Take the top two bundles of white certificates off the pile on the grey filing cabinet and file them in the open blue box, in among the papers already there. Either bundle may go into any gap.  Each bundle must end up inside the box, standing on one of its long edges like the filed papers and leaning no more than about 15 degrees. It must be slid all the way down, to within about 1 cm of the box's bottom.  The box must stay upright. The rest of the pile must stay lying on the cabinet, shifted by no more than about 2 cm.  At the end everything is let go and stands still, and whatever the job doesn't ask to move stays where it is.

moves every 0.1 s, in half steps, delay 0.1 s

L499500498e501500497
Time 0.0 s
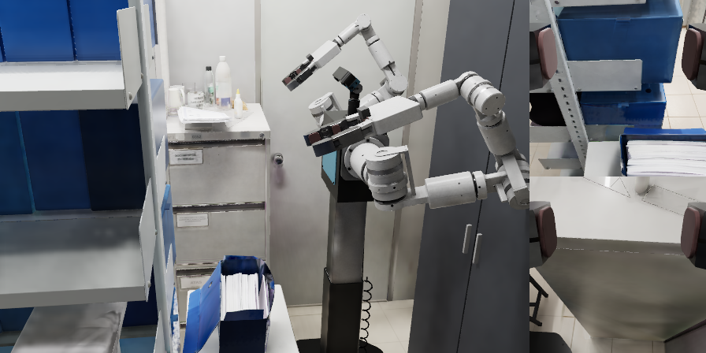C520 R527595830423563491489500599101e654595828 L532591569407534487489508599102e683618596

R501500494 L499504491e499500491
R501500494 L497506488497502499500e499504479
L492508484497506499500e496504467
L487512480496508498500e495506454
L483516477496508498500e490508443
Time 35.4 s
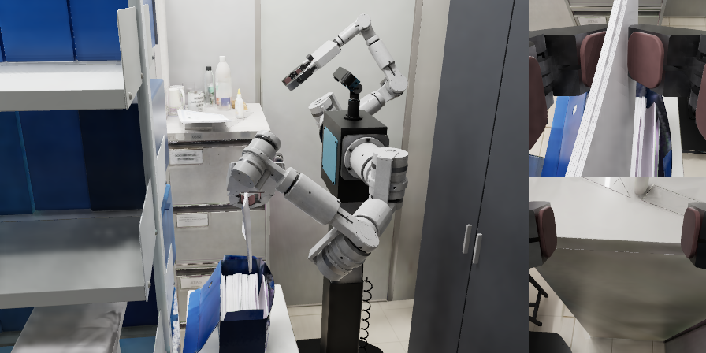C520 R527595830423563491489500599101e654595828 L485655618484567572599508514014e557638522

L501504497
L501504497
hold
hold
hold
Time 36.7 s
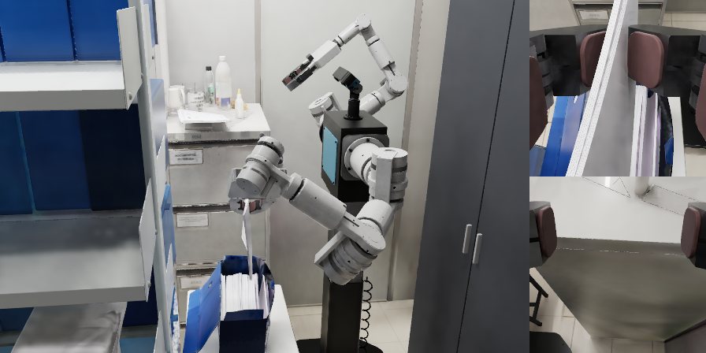C520 R527595830423563491489500599101e654595828 L486658612483568572599509514014e561640520

L501514478
L501516478
L501518478
L502518480498500501500
L502518480
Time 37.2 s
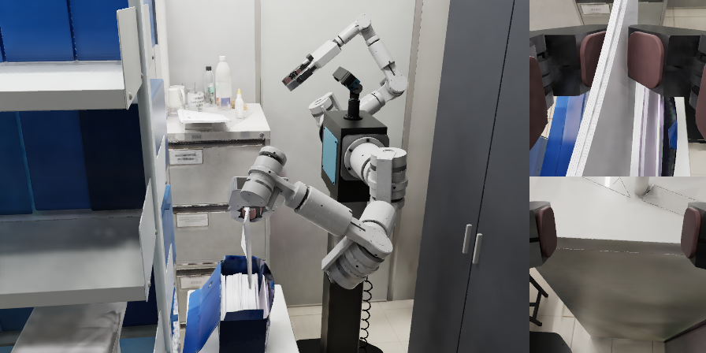C520 R527595830423563491489500599101e654595828 L486663606482568571598511514014e565642519

L502518480
L500522488
L500526496
L501528497
L501528497500498500500
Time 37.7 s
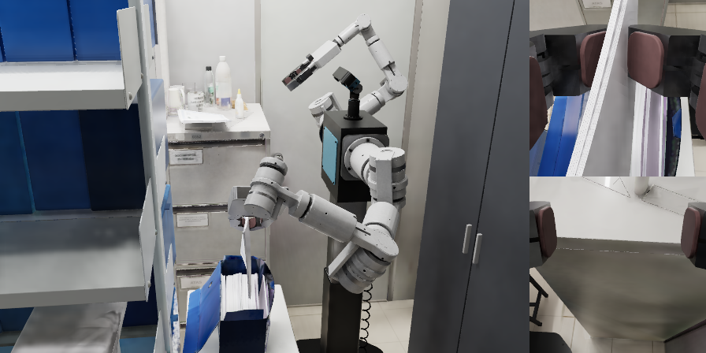C520 R527595830423563491489500599101e654595828 L486669603482568571598511514014e569644518

L503522498
L503524498
L500526500
L501528502
L502528499
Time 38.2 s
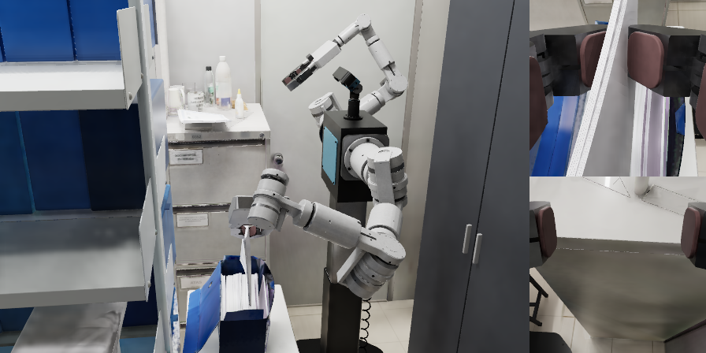C520 R527595830423563491489500599101e654595828 L486675603481568571598511515014e572646518

L502518499
L501518502
L500524500
L502526499
L502524499
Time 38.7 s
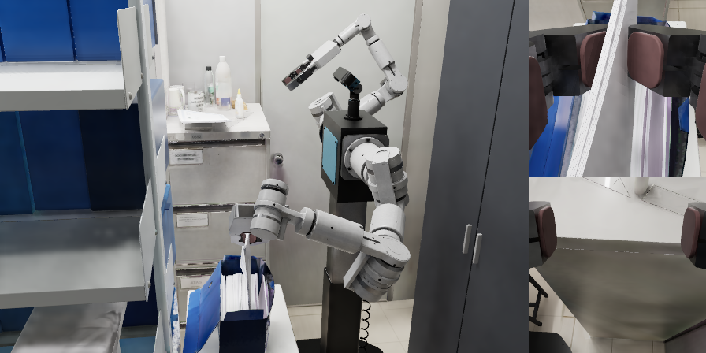C520 R527595830423563491489500599101e654595828 L486681603481568571598511515014e575647517

L502518499
L501516502
L501516502
L502516499
L502514499
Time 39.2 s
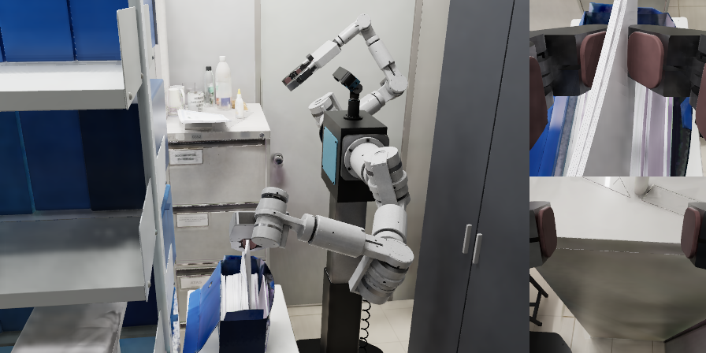C520 R527595830423563491489500599101e654595828 L486686603481568571598511515014e578648517

L500512500
L500512500
L500512500
L500510500
L501508502
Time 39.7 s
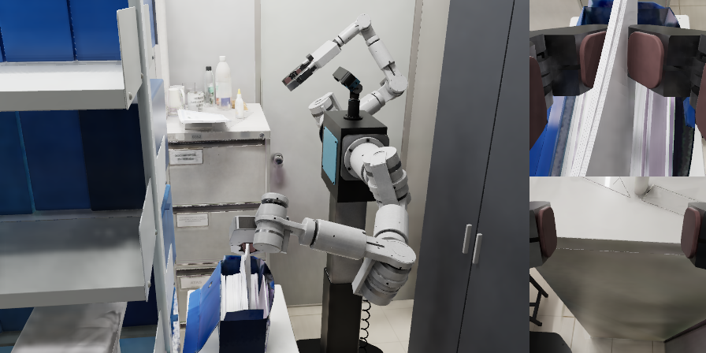C520 R527595830423563491489500599101e654595828 L486688603481567571598512515014e578649517

L503506501
L502500499485502498521
L500496500468504494521
L496486505466506495505
L496486505466506495500
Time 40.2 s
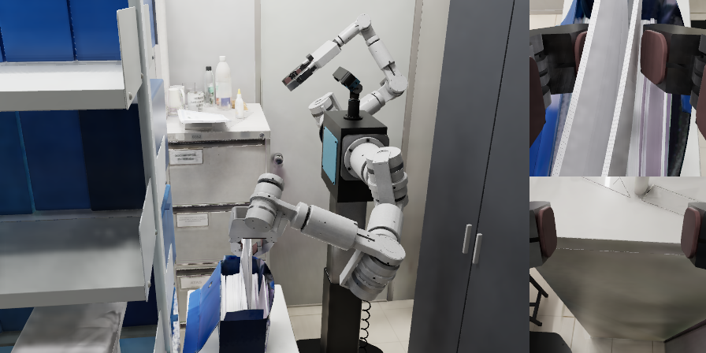C520 R527595830423563491489500599101e654595828 L486689602484578561599510512036e570645519

L495486503464504495500
L496488505464504495500
L499490506465506493500
L498490504465504493500
L496490505465504493500
